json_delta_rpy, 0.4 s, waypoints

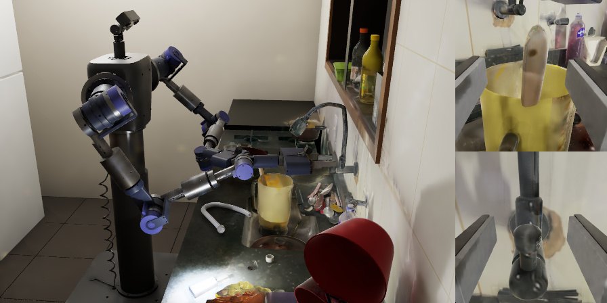R 757 -220 252, 99 13 1, 13 -99 -5, 46. L 483 -38 156, 81 -59 6, -59 -81 0, 49. Camera 557 -1774 842, -10 93 -34, 99 10 0

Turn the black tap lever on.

{"right": {"position": {"x": 2.3, "y": 0.4, "z": 0.6}, "rotation": {"roll": 0.1, "pitch": -0.1, "yaw": -0.3}, "grip": 0.39}, "left": {"position": {"x": -39.2, "y": 29.2, "z": 6.7}, "rotation": {"roll": -0.3, "pitch": 0.3, "yaw": 0.4}}}
